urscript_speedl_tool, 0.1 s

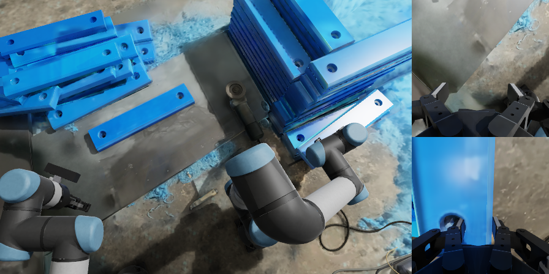R 483 1131 304, 0 100 -1, 58 -1 -81, 37. L -420 903 96, 0 100 -2, 95 -1 -32, 85. Camera 1209, 0 94 33, 100 0 0

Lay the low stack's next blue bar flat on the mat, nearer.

speedl(in_tool([0.000, 0.000, 0.000, 0.00, 0.00, 0.00]), a=5) # right
rq_move(86) # right
speedl(in_tool([0.000, 0.000, 0.000, 0.00, 0.00, 0.00]), a=5) # left
rq_move(0) # left
